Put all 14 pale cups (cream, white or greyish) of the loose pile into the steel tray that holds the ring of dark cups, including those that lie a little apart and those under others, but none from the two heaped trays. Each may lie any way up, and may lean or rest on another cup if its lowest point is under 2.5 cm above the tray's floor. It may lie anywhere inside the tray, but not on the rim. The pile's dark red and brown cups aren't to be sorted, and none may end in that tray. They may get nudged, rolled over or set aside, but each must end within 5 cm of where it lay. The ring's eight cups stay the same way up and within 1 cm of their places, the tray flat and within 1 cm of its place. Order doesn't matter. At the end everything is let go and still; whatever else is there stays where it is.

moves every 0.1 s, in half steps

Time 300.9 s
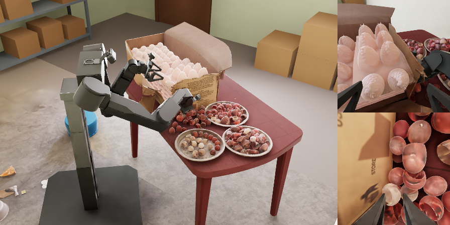C534 R523791684493590542548540422027e494736595 L492734698592537513514501401100e405783700

R496508497
R496508497
R496506499
R496508497
R496508499
R496508499
R496508497500500502495
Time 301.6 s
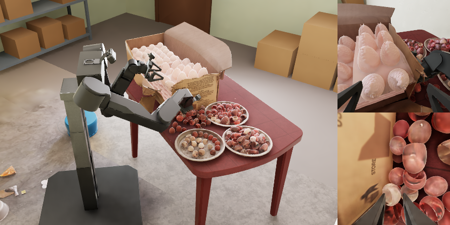C534 R522791684493590543548541422026e494736594 L492734698592537513514501401100e405783700

R496506497500500502495
R496506497500500502492
R500502498500500500492
R502500498500500500492
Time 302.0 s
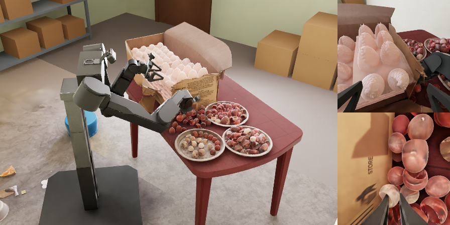C534 R522792684492590543547541422015e494737594 L492734698592537513514501401100e405783700

R504496501500500500494
R504494501500500498494
R504494501500500498495
R504494501500500498495
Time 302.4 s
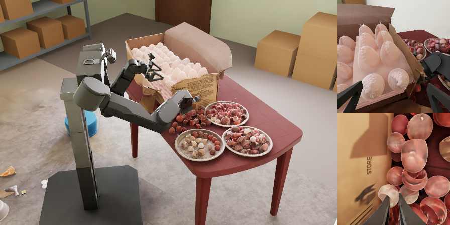C534 R522793684492590543547541422013e494737594 L492734698592537513514501401100e405783700

R502494500500500500506
R502496500
R505478505
R511462506
